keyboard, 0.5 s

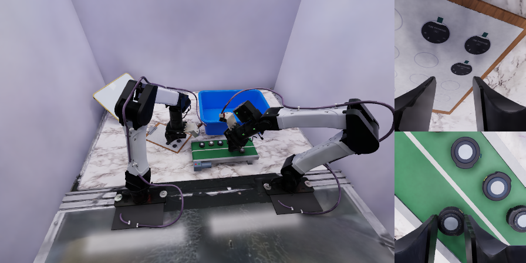R 159 627 575, -51 80 33, 57 2 82, 28. L -129 672 670, 0 100 1, -10 1 -100, 40. Camera 710, 0 68 73, 100 0 0

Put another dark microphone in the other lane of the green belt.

R> a1 x13 L> d2 w1
